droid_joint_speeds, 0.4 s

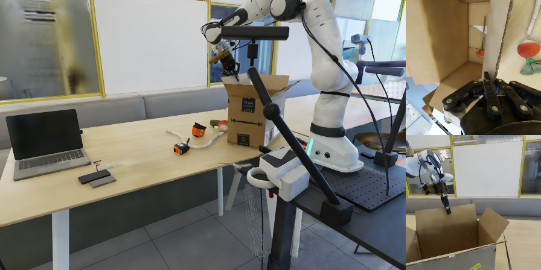R joints 13 25 -3 -86 -18 87 71, 581 11 328, -33 -38 -86, 77 42 -48, 4. Camera -585 926 496, 81 -48 -33, -51 -86 0

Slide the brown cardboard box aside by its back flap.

[-0.03, -0.36, 0.02, -0.54, -0.22, 0.39, -0.40, 1.00]
